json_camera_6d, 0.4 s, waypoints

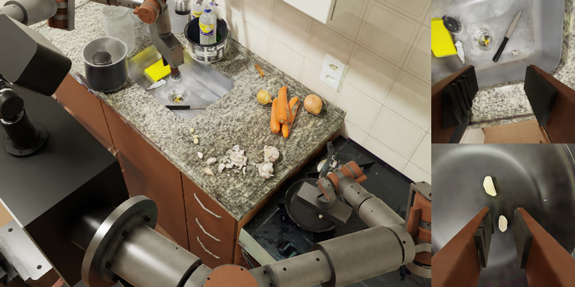R 319 203 1301, 19 33 92, 82 47 -34, 20. L -155 -265 1505, 4 57 82, 53 68 -50, 46. Camera 1285, 0 -60 -80
{"right": {"position": [0.319, 0.203, 1.301], "rotation": [0.544, -0.819, 0.183, 0.816, 0.466, -0.341], "gripper": 0.020}, "left": {"position": [-0.155, -0.265, 1.505], "rotation": [0.844, -0.460, 0.277, 0.535, 0.679, -0.503], "gripper": 0.046}}

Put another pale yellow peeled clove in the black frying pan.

{"right": {"position": [0.318, 0.185, 1.277], "rotation": [0.543, -0.819, 0.185, 0.817, 0.465, -0.339], "gripper": 0.019}, "left": {"position": [-0.155, -0.265, 1.505], "rotation": [0.844, -0.459, 0.277, 0.535, 0.679, -0.503], "gripper": 0.046}}
